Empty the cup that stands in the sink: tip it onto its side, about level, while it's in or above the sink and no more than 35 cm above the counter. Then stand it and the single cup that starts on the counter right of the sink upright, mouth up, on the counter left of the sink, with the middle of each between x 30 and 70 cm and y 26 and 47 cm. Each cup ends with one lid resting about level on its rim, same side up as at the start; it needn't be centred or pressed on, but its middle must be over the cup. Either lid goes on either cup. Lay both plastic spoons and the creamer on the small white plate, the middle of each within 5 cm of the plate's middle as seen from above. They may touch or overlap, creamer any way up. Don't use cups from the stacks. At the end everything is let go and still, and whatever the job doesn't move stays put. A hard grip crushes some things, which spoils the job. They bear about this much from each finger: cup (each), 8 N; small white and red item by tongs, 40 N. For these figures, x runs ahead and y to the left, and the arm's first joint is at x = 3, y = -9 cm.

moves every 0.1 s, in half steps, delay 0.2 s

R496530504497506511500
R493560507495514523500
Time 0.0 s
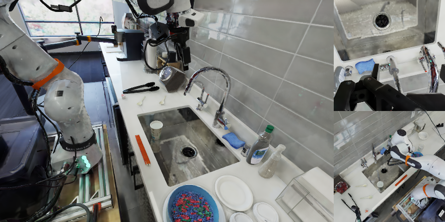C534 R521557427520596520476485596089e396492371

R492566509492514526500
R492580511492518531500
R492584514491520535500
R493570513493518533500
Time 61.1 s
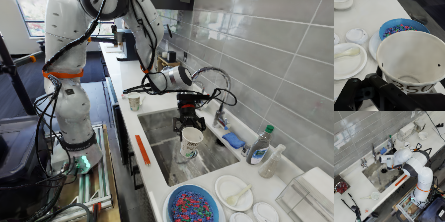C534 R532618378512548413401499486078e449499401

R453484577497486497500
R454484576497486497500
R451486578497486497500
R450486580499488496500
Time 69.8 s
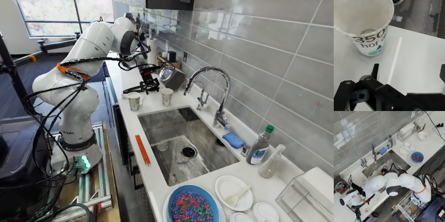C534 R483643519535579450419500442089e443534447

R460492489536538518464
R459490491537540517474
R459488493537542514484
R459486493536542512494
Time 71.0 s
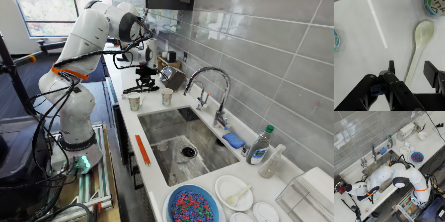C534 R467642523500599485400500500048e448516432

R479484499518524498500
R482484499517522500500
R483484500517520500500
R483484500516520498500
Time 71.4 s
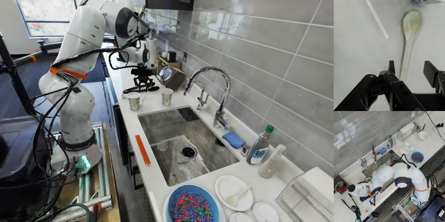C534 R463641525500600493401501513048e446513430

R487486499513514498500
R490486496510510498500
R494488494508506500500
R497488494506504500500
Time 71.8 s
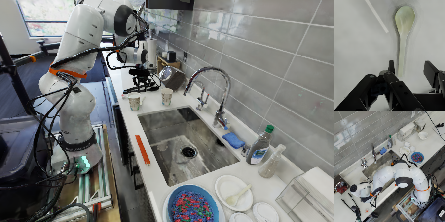C534 R462641526500600497402500520048e445512428

R497488494
R500488494
R500490494
R501492493
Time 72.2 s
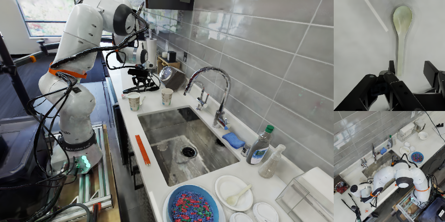C534 R461640526500600498402500521048e445511428

R503496494
R504500496
R504502499
R501502501
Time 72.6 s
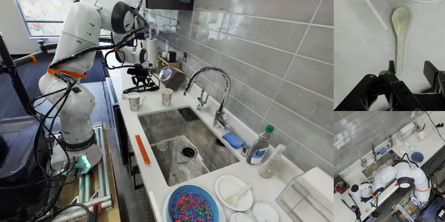C534 R461639525500600500402500522048e444510427

R500502503
R499502504
R499502504
R499502504
R499502504
R499502504
R499502504
R499526493
R497550480
R497572480
R498582484
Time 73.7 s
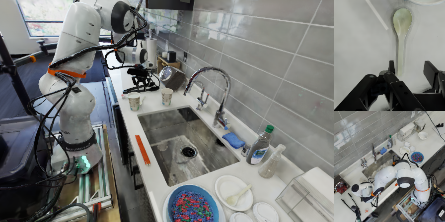C534 R461640524500600500403500522048e444510427

R501576493
R504566501
R506554503
R507544504
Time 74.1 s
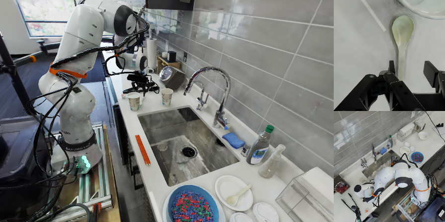C534 R460651521497600500403498523048e446513429

R509534506
R509528508
R509526508
R510528510
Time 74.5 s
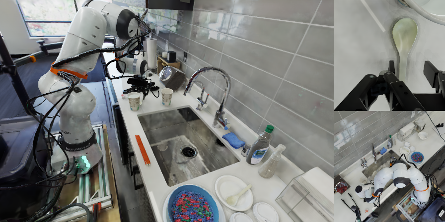C534 R460656521497600500403497522048e447516431

R510526510
R510524510
R510524510
R510520510
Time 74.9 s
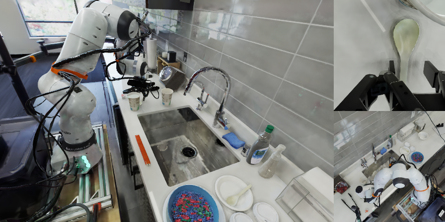C534 R460658521497600500402497522048e448517432

R510516510
R509512511
R509510511
R506508508
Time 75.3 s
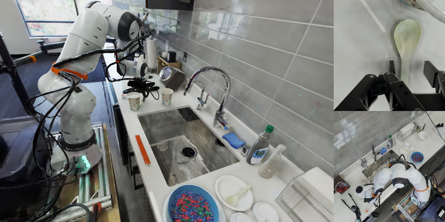C534 R460659521498600500402498522048e448518433

R504508504
R503504503
hold
hold
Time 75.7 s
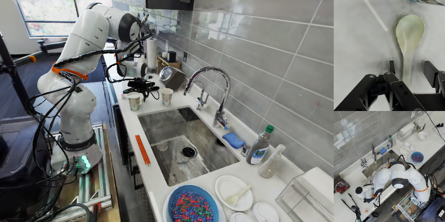C534 R461661522500600500402500522048e448519434

hold
hold
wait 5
R499498496500500500460
R499498496500500500460
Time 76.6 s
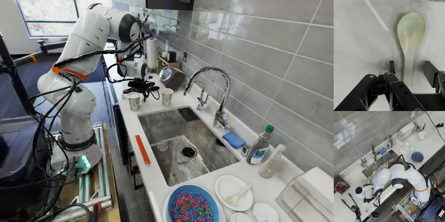C534 R461661522500600500402500522048e448519434

R499498496500500500460
R499498496500500500466
R499500496500500500476
R499500496500500500487
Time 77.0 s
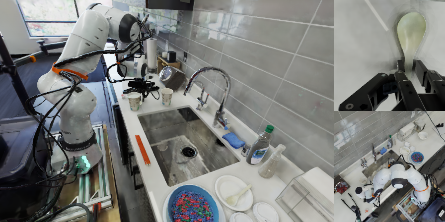C534 R461660523500600500402500522014e448519434

R499500496500500500490
R499500496500500500490
R499500496500500500490
R499500496
R499500496
R499500496
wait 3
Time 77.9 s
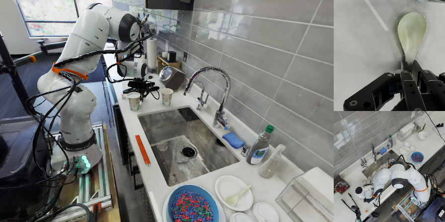C534 R461661522500600500402500522011e448519434

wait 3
R513482501
R523464500
R538444498
R551426497
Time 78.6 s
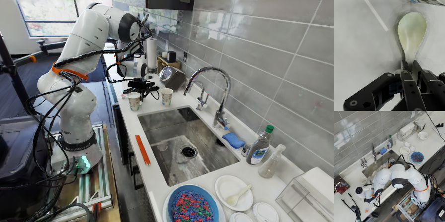C534 R461660522500600500402500522011e448518433

R554416494
R552412492496496504490
R530434495497496506490
R511456500499496507490
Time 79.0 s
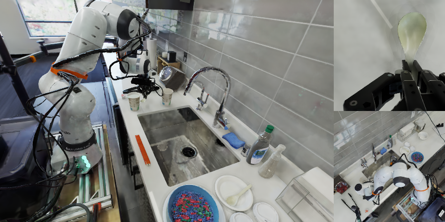C534 R470651521503600501403503523011e448515430

R494478503497496509490
R486490503497498509490
R487492502497498509490
R489492503497498509490
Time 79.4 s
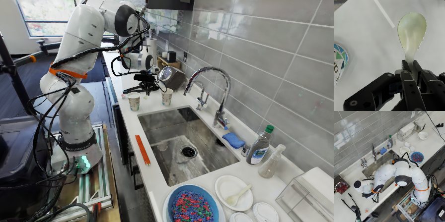C534 R473646521503600501403503523011e448512427

R493492504497498506490
R500492506
R503494506
R501498504
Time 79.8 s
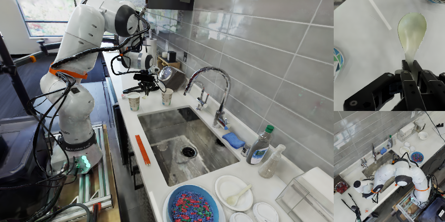C534 R471646521500600500402500522011e448512427

hold
hold
hold
hold
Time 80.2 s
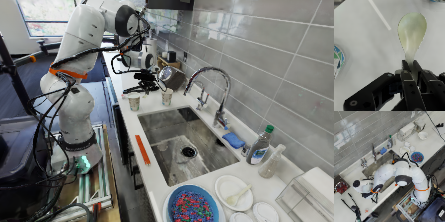C534 R472645521500600500402500522011e449512426

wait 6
R512504473500510500490
R522502446500522500490
R533502423500530500490
R538496406501536499490
R540490399504538496490
R536484398504538496490
R534482396504536496490
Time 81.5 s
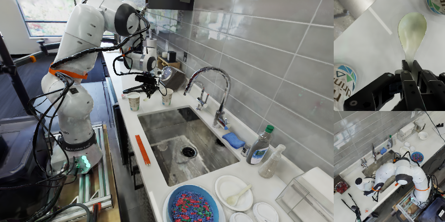C534 R477648511498600498407499536011e450510423

R533482395504536496490
R533482398506534494490
R536484398506534494490
R536484398504532493490
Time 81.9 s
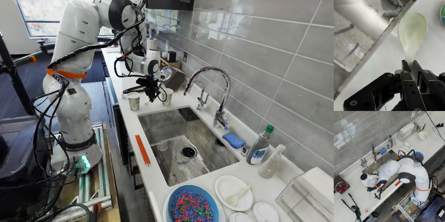C534 R483648497497600498414499551011e449506417

R536484401503530494490
R537484402504528496490
R538482403504528496490
R540484405506526494490
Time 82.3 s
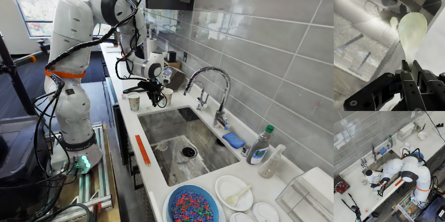C534 R489648484497600498422499562011e448502412

R541484403506524494490
R541484403506522494490
R541484406504520496490
R543484408503520494490
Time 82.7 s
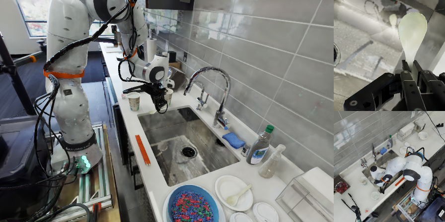C534 R496647471497600498431499572011e447500407

R544484409503518494490
R543484410506516494490
R544486409506514494490
R546486408506514494490
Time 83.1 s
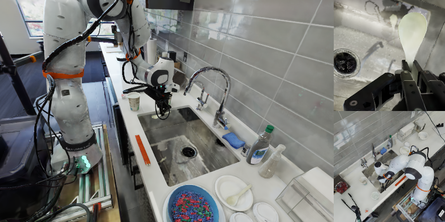C534 R503647458497600498438500578011e447498402

R546486410503514494490
R547486412503512494490
R547486415503510494490
R546486416504510496490
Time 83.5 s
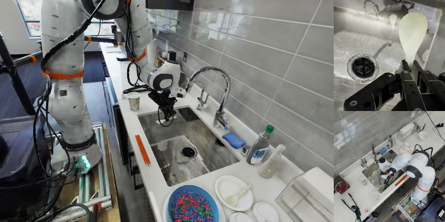C534 R511647445497600498444500583011e448498398

R547486415504510496490
R548486413504508496490
R548486416503508494490
R551484416503506494490
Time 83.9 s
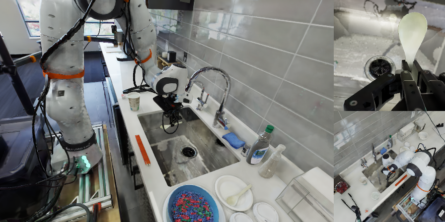C534 R518647433497600499448500586011e449497395

R554484419503506494490
R557484422503506494490
R560486421501504496490
R560490421
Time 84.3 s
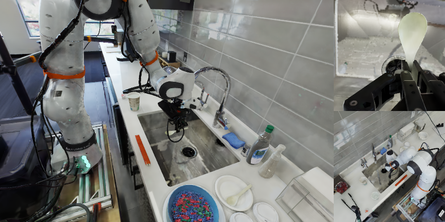C534 R525646420498600499451500587011e450497392

R558492423501502499490
R560496421
R563500421
R561502423
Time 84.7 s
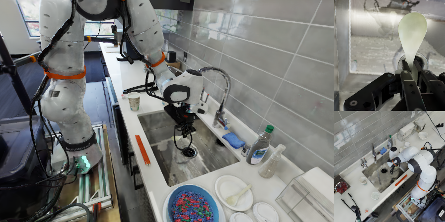C534 R534644408500600500453500588011e452498389

R564502423
R564502423
R566502424
R567500423
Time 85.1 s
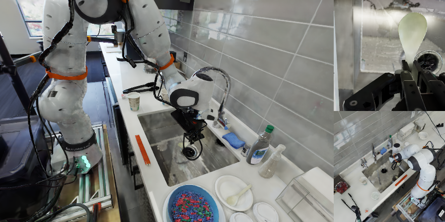C534 R542644397500600500453500588011e456500386

R568500421
R567500423
R568502421500496500490
R571502421
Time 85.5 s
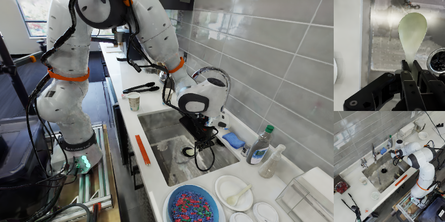C534 R551643386500600500453500588011e461502383

R570502423500494500490
R571502421
R571502421501494501490
R571502421
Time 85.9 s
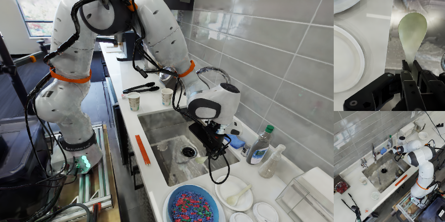C534 R559643374500600499451500587011e466506380

R574504421500494500490
R575506420
R573510423501494499490
R554510444
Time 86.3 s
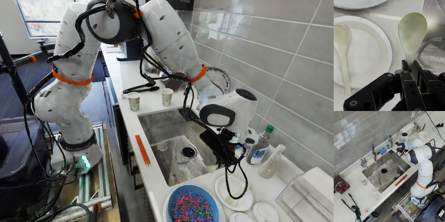C534 R568642363499600500448500586011e471510377

R545526457
R535536470
R529542476
R528540477
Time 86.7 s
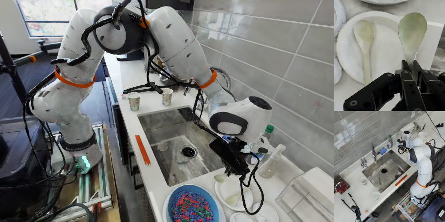C534 R574645356499600500447500585011e476515374

R527534478
R527526478
R525520480
R521514484
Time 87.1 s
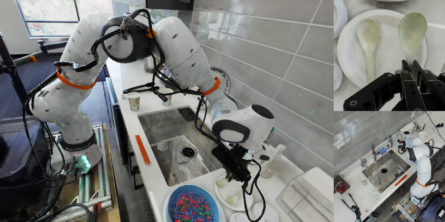C534 R576651354498600500447499585011e480519373

R518514487
R515514490
R514516491
R514516491
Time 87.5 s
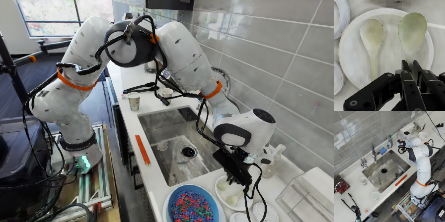C534 R577653353498600500447499585011e481522372

R515510490
R517506491
R518502490500498494490
R517500491500498494490
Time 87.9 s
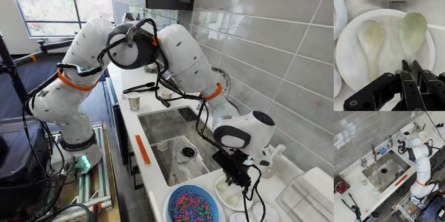C534 R576655353497600500447498585011e482523372

R517500491500498494490
R514502491
R510502496
R504502499
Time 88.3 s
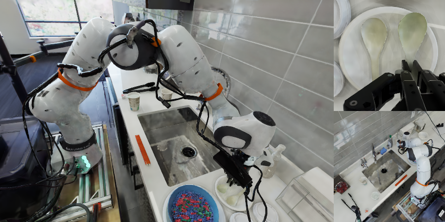C534 R578655352499600500446499584011e482523372

hold
hold
hold
hold
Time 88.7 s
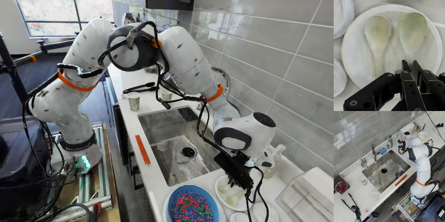C534 R579655352499600500446499584011e482523372

hold
R499500499500500500518
R499500499500500500518
R499492499500500500517
R499482499500500500507
R501444499500502500500
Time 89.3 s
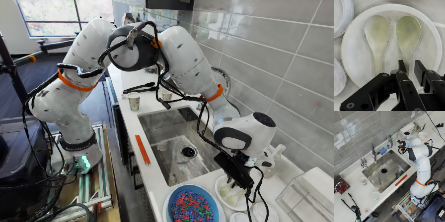C534 R579655352499600500446499584029e482523372

R503408497500504500500
R521404487499518501500
R536412474500532503500
R550446463500544506500
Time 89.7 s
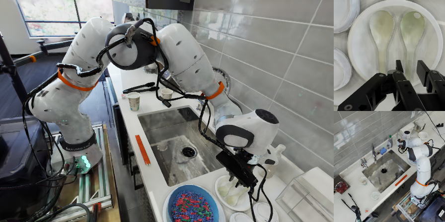C534 R582648352502600500447501585028e482522371

R560480455500550506500
R566504450499552507500
R570518448499552507500
R567518443499552507540
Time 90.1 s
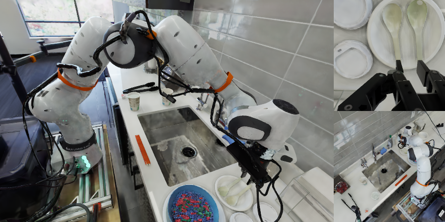C534 R590639346502600501466500594028e483524370

R563514438499554507540
R545508454499540504540
R538502456499536504540
R528498460499534504538
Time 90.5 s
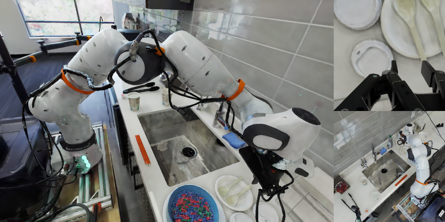C534 R598642338502600501489499599051e488534368

R525494460497534506528
R518494470497526506518
R512496473497524506509
R508496477497522506500
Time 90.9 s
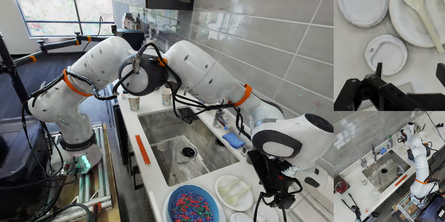C534 R602641332502600501503499600089e491540366

R505496477497520506500
R504496476499520504500
R503496477499518504500
R503496477500518506500
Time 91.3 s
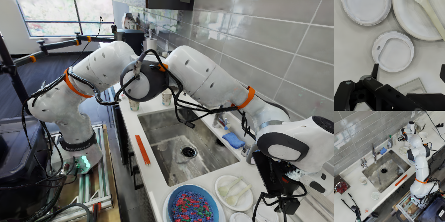C534 R604641329502600501511499599089e492543364

R501494479499518507500
R501494484497514506500
R498496490497510506500
R499498496497508506500
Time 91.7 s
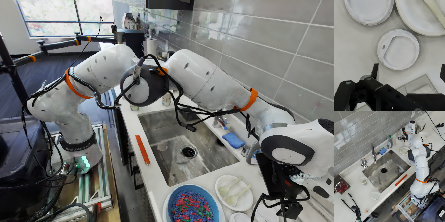C534 R604641326502600501517498599089e492546363

R496498499497508506500
R494498497497506506500
R493498496497506506500
R494498497499504504500
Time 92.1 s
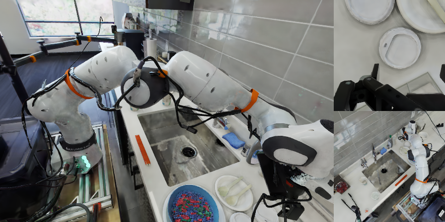C534 R605641326502600501519498598089e492547363

hold
hold
hold
hold
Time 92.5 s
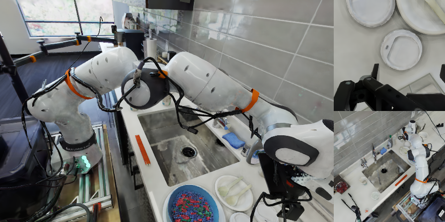C534 R604640326500600501520499598089e493548363

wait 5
R500522500
R500546497
R500568497
R504578499
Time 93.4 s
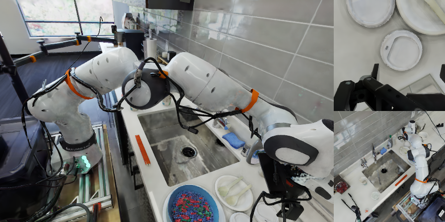C534 R604642326499600501521500598089e493549363

R510566496
R514556497
R517542497500500494500
R517534497500500494500
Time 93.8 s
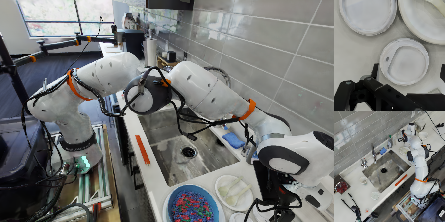C534 R602653326497600500521500598089e494553363

R517524497500500494500
R516522496499500493500
R516520496499500493500
R516520496500502494500
